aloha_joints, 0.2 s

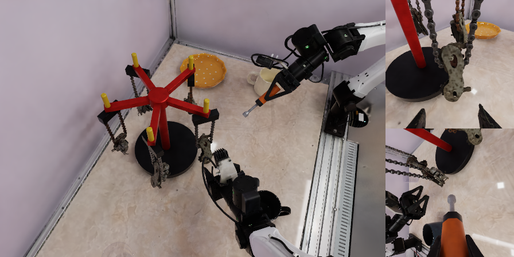R joints 30 62 51 -30 -17 50, 258 -192 218, 48 62 -62, 0 -71 -71, 24. L joints -49 101 43 38 -7 -2, 331 51 126, 70 -63 -33, -67 -74 1, 56. Camera 242 413 885, 23 -50 -83, -91 -41 0
[-0.855, 1.758, 0.755, 0.671, -0.114, -0.042, 0.60, 0.524, 1.075, 0.893, -0.517, -0.298, 0.874, 0.25]

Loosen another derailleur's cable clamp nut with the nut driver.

[-0.869, 1.861, 0.860, 0.665, -0.153, -0.056, 0.64, 0.524, 1.075, 0.893, -0.518, -0.298, 0.874, 0.00]
